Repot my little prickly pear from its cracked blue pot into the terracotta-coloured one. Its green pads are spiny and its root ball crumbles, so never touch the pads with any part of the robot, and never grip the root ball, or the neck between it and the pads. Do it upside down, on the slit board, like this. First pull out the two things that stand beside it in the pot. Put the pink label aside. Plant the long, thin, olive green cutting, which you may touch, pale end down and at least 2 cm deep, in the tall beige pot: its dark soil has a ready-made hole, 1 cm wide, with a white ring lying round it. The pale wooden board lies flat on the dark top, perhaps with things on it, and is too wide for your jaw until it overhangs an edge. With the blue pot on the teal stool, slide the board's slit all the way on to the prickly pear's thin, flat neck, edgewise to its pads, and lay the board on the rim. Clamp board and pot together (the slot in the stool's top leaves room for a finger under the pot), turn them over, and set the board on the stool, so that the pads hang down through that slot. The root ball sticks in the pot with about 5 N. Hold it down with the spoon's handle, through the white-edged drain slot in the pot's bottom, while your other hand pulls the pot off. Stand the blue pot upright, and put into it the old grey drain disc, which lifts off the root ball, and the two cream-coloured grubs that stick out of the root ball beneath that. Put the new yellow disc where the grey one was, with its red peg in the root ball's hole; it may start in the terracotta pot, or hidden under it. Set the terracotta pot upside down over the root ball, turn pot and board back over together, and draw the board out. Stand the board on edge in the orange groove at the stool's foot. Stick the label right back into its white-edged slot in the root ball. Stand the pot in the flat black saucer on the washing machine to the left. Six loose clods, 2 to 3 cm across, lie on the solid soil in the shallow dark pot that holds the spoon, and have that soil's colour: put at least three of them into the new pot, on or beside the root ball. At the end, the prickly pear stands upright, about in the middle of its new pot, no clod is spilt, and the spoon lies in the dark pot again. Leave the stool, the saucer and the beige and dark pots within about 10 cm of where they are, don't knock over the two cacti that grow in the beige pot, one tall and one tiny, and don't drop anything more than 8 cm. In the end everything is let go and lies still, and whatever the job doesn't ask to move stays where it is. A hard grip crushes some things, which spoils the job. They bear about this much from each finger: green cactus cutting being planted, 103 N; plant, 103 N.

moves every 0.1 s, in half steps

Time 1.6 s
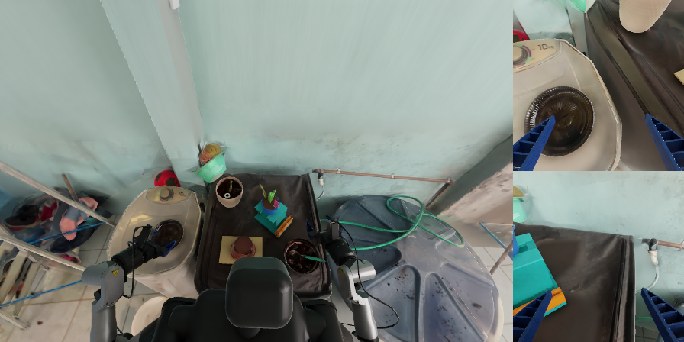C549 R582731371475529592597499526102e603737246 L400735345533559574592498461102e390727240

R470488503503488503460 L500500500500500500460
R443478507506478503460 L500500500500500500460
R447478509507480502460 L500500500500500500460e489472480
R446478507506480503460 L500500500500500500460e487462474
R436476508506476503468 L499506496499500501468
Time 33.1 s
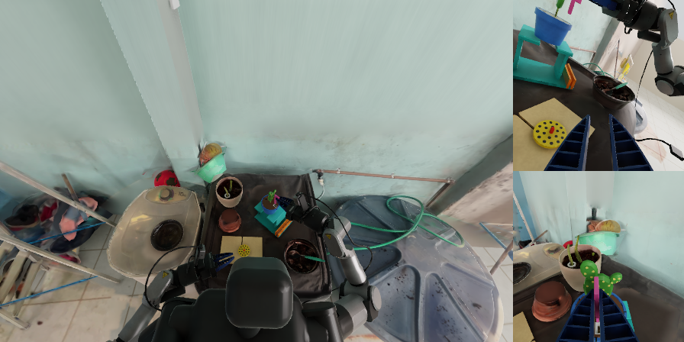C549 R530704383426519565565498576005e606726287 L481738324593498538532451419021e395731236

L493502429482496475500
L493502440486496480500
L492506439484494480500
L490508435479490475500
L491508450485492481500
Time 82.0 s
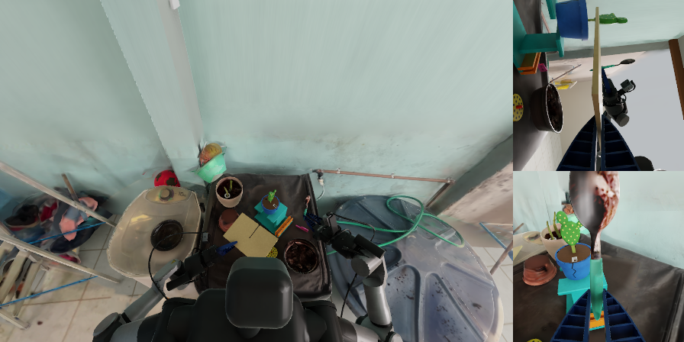C549 R562711364439525575578500563013e612727257 L486726338589479540482402487004e388727257

L518478568504514510497
L512484541503508506497
L512486541501504507497
L518488554495504510497
L518482563498504513497
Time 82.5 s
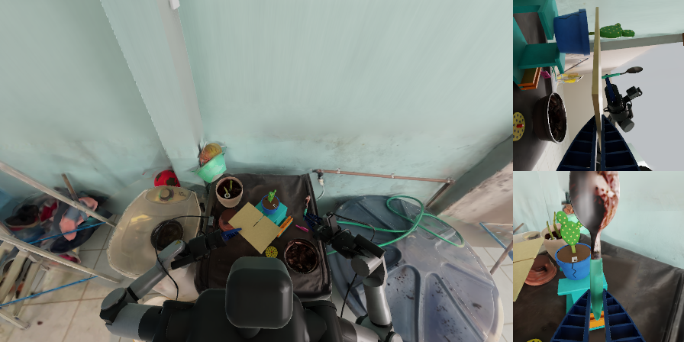C549 R562711364439525575578500563013e612727257 L490723352593486535489401490004e387723275

L514486541500502508497
L512488536498498507497
L512492533494496508497
L509488530495496510497
L508490523498498507497
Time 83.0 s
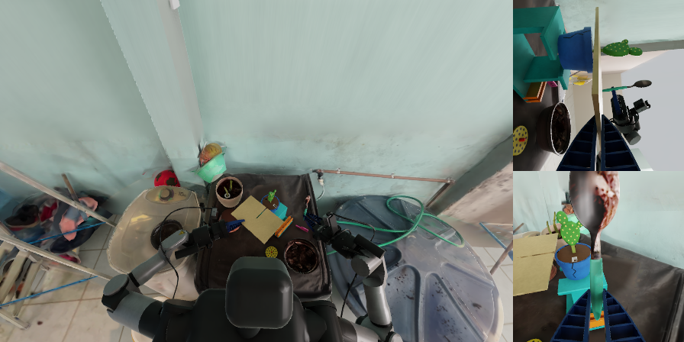C549 R562711364439525575578500563013e612727257 L492720361593494537497400494004e387716284

L508492517498500504497
L507494516497498503497
L502494514498498504497
L503496511
L503496511500498503497
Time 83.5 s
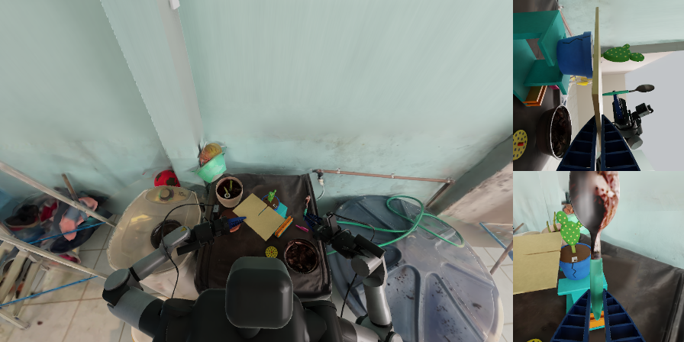C549 R562711364439525575578500563013e612727257 L494719364593498538499400496004e387713288

L503496511
L504494510498498504497
L503496509
L501496504
L500498500
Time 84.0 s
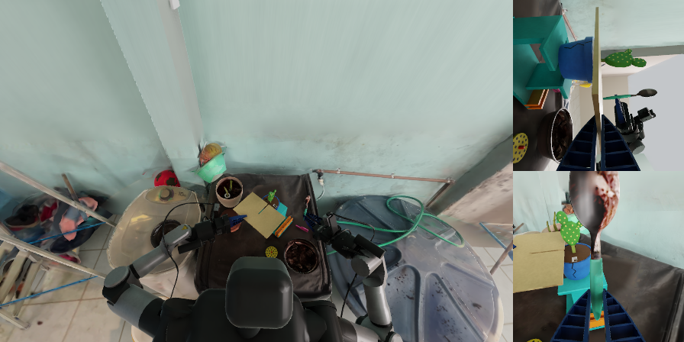C549 R562711364439525575578500563013e612727257 L495719365592500539502400497004e387711290

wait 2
L507502513
L513508526
L518506527
L519502523
L525500529
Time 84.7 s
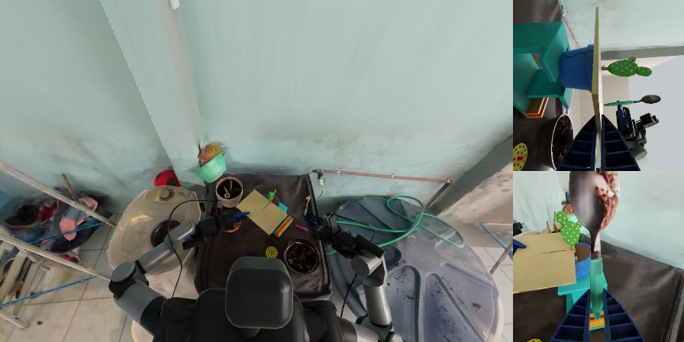C549 R562711364439525575578500563013e612727257 L498720371592500539502400497004e391713295

L530500535
L532498536
L529498533
L525498529
L519498523
